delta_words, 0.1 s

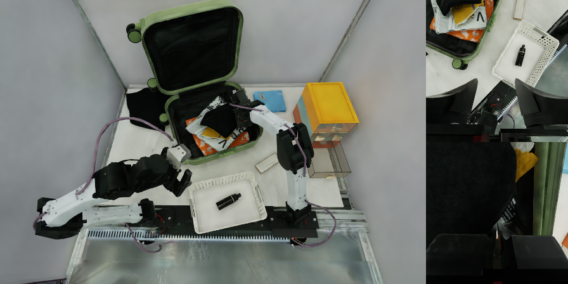R 129 887 602, 3 86 50, 97 -14 19, 0. L -127 693 265, 59 64 50, 68 -5 -74, 78. Camera 956, -3 87 49, 100 3 0

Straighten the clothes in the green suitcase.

R left 22 down 6 near 6 tipnear 3 ccw 6 tipleft 4 L left 19 up 23 away 22 ccw 4 tipright 3 open 1
